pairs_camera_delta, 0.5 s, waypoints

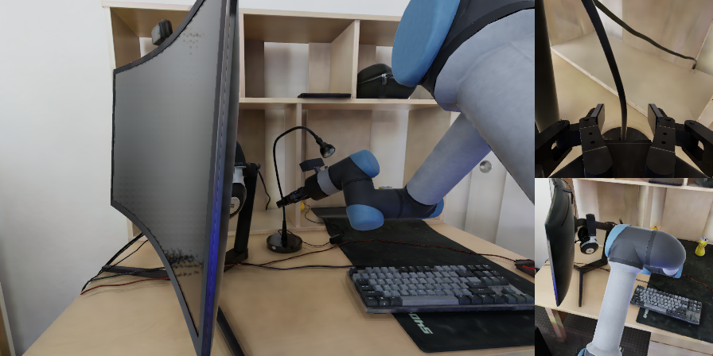R 62 77 832, -66 40 63, 64 -14 76, 49. Camera 375, -1 -98 -18

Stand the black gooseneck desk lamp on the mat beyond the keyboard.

position x=-8 y=+4 z=+4 rotation rx=-0.1 ry=-0.9 rz=-0.3 grip=+1
